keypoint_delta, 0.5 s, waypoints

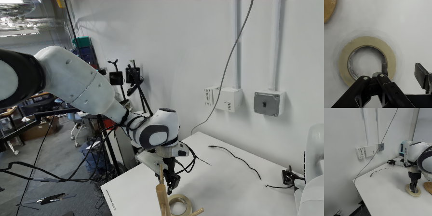R -73 543 512, -17 98 -11, -67 -3 74, 46. Camera 628, -6 34 94, 99 16 0

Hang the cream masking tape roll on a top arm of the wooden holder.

R509501504510500495505503503
